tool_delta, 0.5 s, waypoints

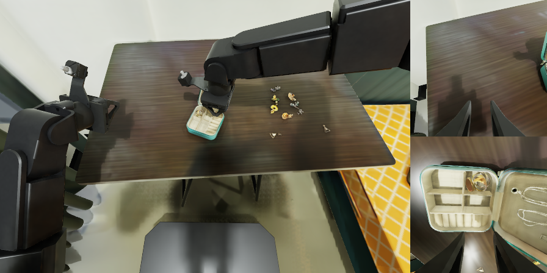R 38 417 337, 2 100 6, 32 -6 95, 35. L -236 360 303, 22 57 79, 96 0 -27, 24. Base. Camera 486, 0 86 50, 100 0 0

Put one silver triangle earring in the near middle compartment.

R349505511504500470502 L500500500500500500501 B500500500
